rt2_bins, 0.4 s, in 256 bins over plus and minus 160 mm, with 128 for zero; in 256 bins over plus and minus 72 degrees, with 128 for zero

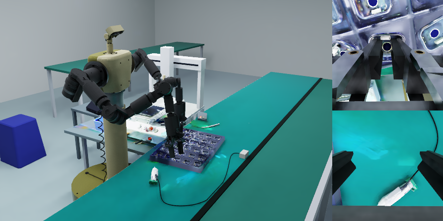R 584 -413 133, 26 -28 -92, -20 -95 23, 76. L 452 54 46, 3 -1 -100, -36 -93 -1, 11. Camera 984 -1679 859, -32 88 -34, 94 34 0

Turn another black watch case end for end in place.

0 128 128 128 128 128 128 0 127 126 132 129 127 65 176
